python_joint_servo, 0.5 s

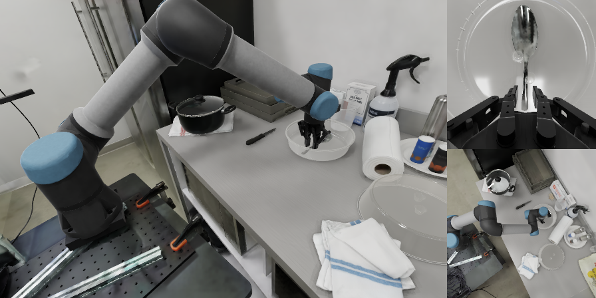R joints -194 -35 70 -125 -90 -17, 777 -50 29, 0 0 -100, 6 -100 0, 26. Camera 164 -550 545, 35 75 -56, 87 -49 -12
arm.servo_j([-3.379, -0.604, 1.228, -2.189, -1.570, -0.302])
arm.gripper.move(0.026)

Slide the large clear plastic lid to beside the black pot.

arm.servo_j([-3.379, -0.663, 1.221, -2.127, -1.569, -0.302])
arm.gripper.move(0.068)
